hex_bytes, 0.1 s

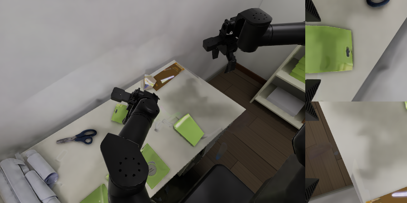R 357 610 647, 13 99 4, -31 0 95, 108. L -128 733 442, -37 91 20, 25 -11 96, 107. Camera 775, 0 82 57, 100 0 0

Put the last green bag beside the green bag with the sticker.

8008008008008008000007FE7FD80480D806800001
